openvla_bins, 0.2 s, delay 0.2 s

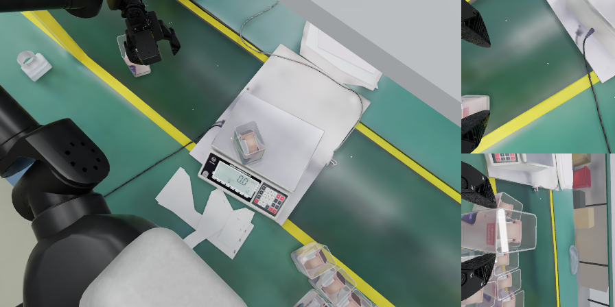R 190 416 693, 64 -47 61, 67 72 -15, 67. L -215 -280 887, 3 26 96, -95 31 -6, 89. Camera 1008, 0 -22 -98

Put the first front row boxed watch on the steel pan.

130 108 130 128 119 80 111 95 100 144 132 128 129 244
